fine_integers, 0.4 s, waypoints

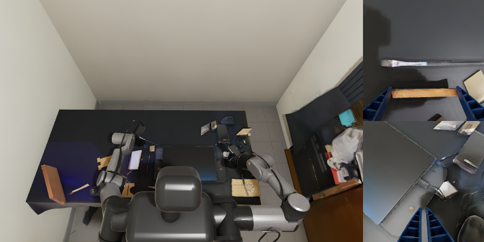R 368 -334 158, 40 35 -85, 66 -75 0, 6. L 536 251 32, 38 -17 -91, -41 -91 0, 90. Camera -96 -41 1402, 51 0 -86, 1 -100 0
36839,-33379,15800,-26613,-10023,-7666,625,53616,25149,3199,29239,-6249,6346,8963

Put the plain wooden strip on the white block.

36840,-33367,15789,-26612,-10008,-7656,604,53869,25232,4802,29243,-6226,6489,7839
